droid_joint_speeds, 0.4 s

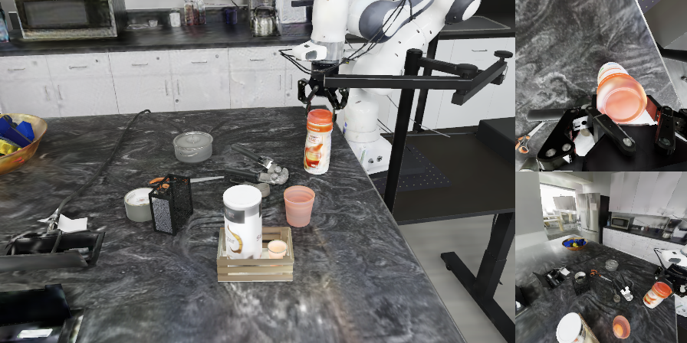R joints 11 -57 28 -159 25 106 -32, 215 204 170, 2 2 -100, -78 63 0, 74. Camera 606 1318 685, -16 -85 -51, -98 19 -1

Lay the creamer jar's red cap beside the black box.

[0.00, 0.01, 0.00, 0.00, -0.01, 0.00, 0.01, 0.62]
